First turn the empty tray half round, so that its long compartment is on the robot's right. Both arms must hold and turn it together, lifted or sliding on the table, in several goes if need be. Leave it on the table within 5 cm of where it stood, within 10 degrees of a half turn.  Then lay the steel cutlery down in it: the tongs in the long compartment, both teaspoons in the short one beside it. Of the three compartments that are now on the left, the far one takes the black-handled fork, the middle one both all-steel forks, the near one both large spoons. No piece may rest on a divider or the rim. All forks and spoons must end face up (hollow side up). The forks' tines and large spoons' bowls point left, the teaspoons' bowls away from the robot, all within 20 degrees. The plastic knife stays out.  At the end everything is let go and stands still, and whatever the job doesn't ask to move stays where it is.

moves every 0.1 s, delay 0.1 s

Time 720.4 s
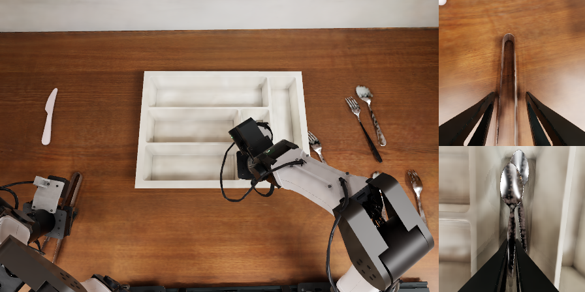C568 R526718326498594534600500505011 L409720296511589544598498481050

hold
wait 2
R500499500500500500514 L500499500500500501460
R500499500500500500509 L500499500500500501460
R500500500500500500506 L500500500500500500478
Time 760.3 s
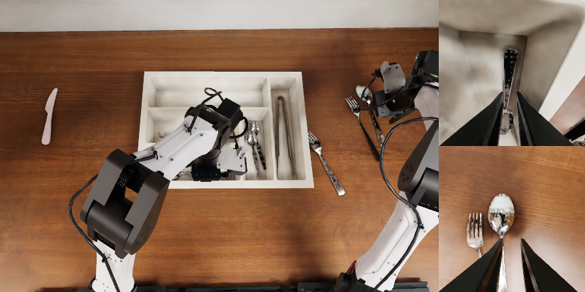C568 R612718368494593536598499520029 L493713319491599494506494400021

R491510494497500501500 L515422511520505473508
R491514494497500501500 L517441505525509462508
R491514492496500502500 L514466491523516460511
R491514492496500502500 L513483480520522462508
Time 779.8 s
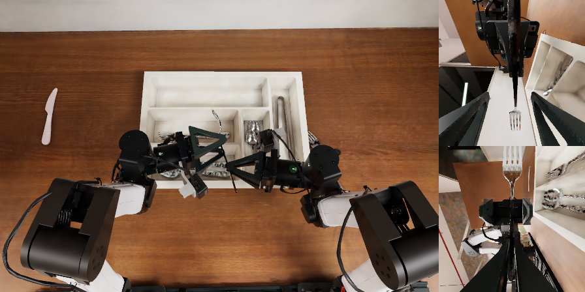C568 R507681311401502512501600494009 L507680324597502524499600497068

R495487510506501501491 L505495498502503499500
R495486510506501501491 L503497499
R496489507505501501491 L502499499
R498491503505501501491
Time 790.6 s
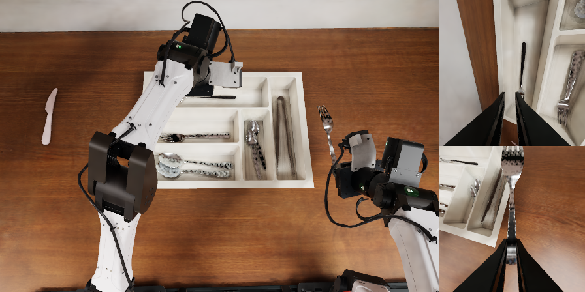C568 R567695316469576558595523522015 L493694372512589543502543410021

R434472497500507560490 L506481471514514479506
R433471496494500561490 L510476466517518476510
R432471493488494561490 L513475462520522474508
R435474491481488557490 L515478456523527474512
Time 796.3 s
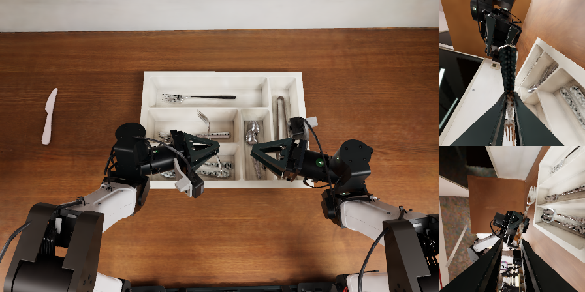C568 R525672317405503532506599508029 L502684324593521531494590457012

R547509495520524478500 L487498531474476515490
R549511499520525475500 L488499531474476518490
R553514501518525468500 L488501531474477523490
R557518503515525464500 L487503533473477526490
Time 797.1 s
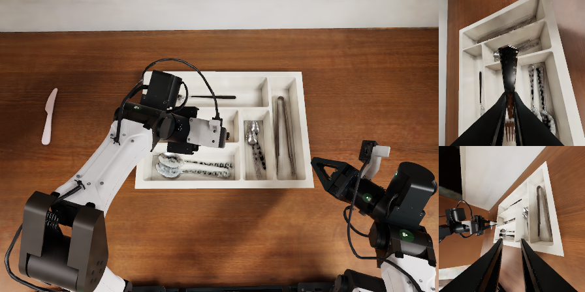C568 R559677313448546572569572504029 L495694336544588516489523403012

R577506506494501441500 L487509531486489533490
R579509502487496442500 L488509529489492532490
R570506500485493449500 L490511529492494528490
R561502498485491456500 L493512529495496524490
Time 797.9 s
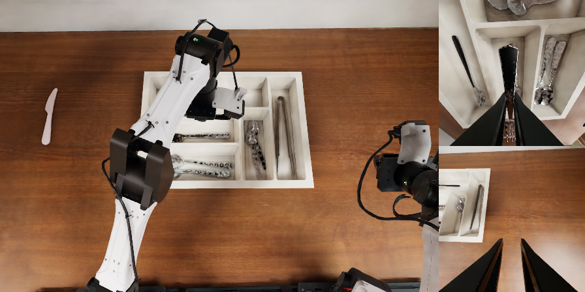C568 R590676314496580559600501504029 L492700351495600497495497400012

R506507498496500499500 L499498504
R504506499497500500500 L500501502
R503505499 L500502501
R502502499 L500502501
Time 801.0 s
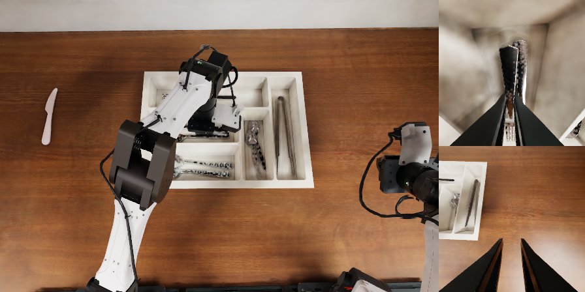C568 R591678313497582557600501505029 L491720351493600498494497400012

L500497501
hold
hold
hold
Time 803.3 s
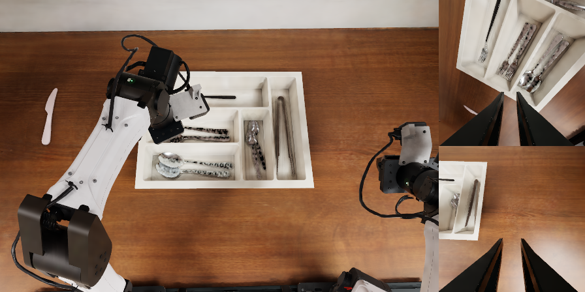C568 R591678313497582557600501505029 L469683334503596529554522419022

L458491456512452480500
L458493456512452478500
L457495457512453477500
L457496458512453476500
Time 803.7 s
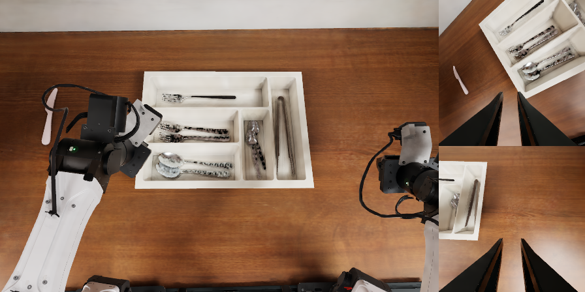C568 R591678313497582557600501505029 L452677318501587548590520462024

L465503466508461478505
L473508475505469481505
L488512489500482486500
L499512498498492491500
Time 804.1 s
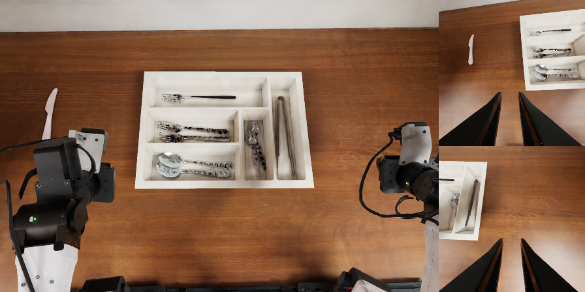C568 R591678313497582557600501505029 L440675308495582557600506499029

L504510502497498494500
L504510502497500496500
L503509502497500497500
L502509502497500497500
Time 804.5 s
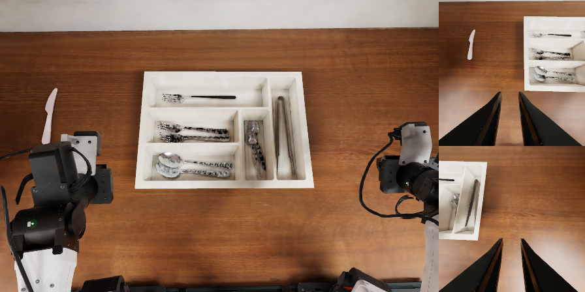C568 R591678313497582557600501505029 L440676307497582557600502503029

L502508503497500498500
L501506502
L501503501
hold
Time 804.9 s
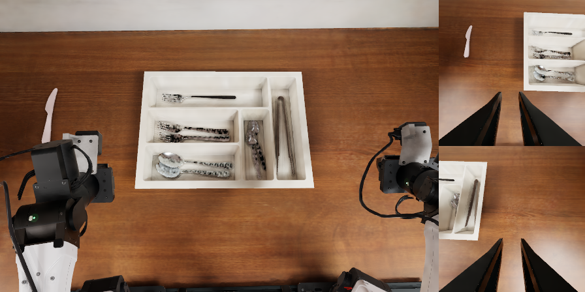C568 R591678313497582557600501505029 L441678307498583555600500504029

hold
hold
hold
hold
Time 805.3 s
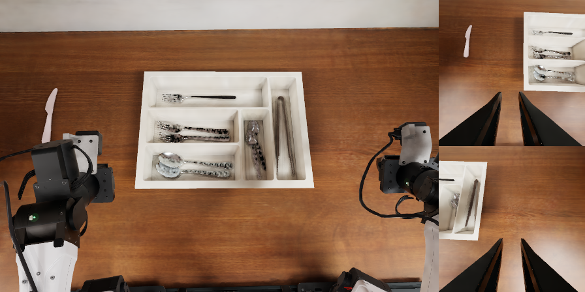C568 R591678313497582557600501505029 L441678307498583555600500504029

hold
hold
hold
hold
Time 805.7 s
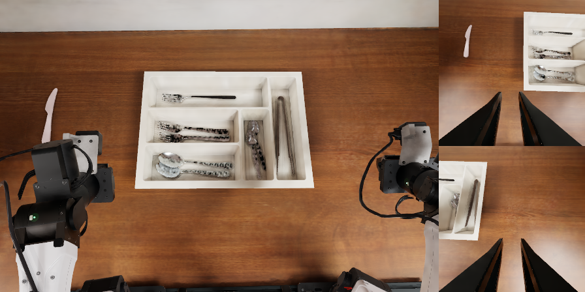C568 R591678313497582557600501505029 L441678307498583555600500504029

hold
hold
hold
hold
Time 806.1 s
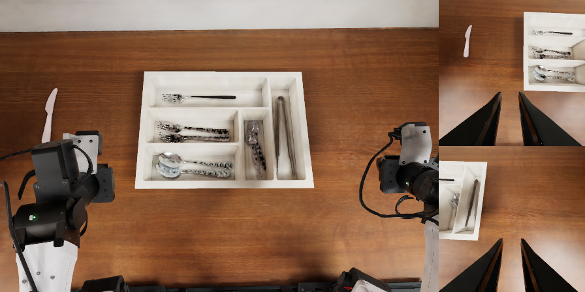C568 R591678313497582557600501505029 L441678307498583555600500504029

done
